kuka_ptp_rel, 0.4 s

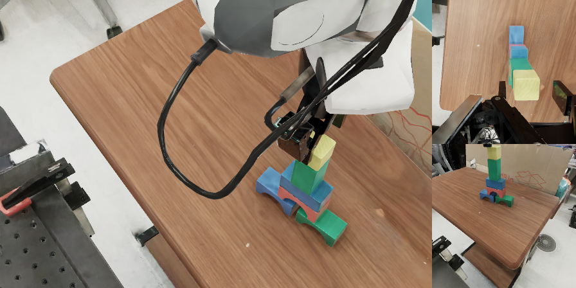R joints 7 16 -15 -118 4 135 66, 582 -76 188, 1 0 -100, 97 26 1, 56. Camera 303 -286 731, 29 42 -86, 82 -57 0

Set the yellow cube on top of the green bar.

PTP_REL {A1 1.49, A2 -4.33, A3 -0.02, A4 0.76, A5 -1.58, A6 -5.17, A7 2.26}
GRIP(88.0)
